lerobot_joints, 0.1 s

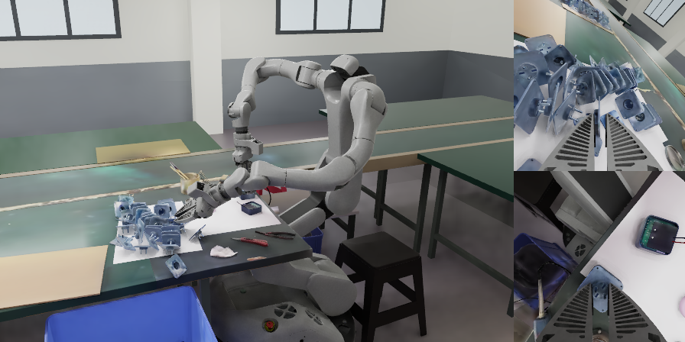R joints 21 -69 -129 -135 3 -24 64, 345 -196 63, -5 8 -100, 79 61 0, 26. L joints 53 32 33 -83 -77 43 9, 699 35 61, 61 -55 -57, -28 -82 50, 18. Camera 965 1620 827, -32 -88 -34, -94 35 0
{"right_j1.pos": 21.5, "right_j2.pos": -69.3, "right_j3.pos": -128.7, "right_j4.pos": -135.2, "right_j5.pos": 2.8, "right_j6.pos": -24.5, "right_j7.pos": 64.2, "right_grip.pos": 22, "left_j1.pos": 53.5, "left_j2.pos": 31.6, "left_j3.pos": 33.1, "left_j4.pos": -82.7, "left_j5.pos": -77.0, "left_j6.pos": 42.5, "left_j7.pos": 9.5, "left_grip.pos": 15}

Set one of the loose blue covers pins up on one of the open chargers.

{"right_j1.pos": 20.8, "right_j2.pos": -68.7, "right_j3.pos": -129.1, "right_j4.pos": -134.6, "right_j5.pos": 2.6, "right_j6.pos": -24.7, "right_j7.pos": 63.3, "right_grip.pos": 17, "left_j1.pos": 53.1, "left_j2.pos": 31.1, "left_j3.pos": 33.6, "left_j4.pos": -81.8, "left_j5.pos": -76.5, "left_j6.pos": 42.3, "left_j7.pos": 9.2, "left_grip.pos": 15}
